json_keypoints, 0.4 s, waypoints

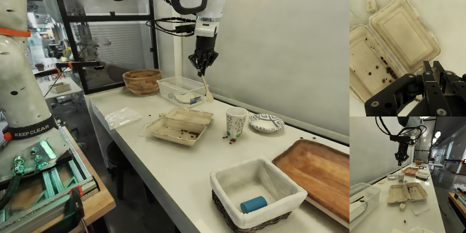R 601 -197 256, 11 24 -96, 97 -25 5, 11. Camera 34 -681 430, 57 68 -45, 75 -66 -5
{"arm": {"points": [587.4, -225.8, 372.2, 585.8, -193.2, 255.7, 615.9, -200.9, 257.3]}}

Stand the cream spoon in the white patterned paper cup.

{"arm": {"points": [617.4, -335.3, 371.7, 629.4, -284.7, 263.1, 647.6, -292.9, 263.1]}}
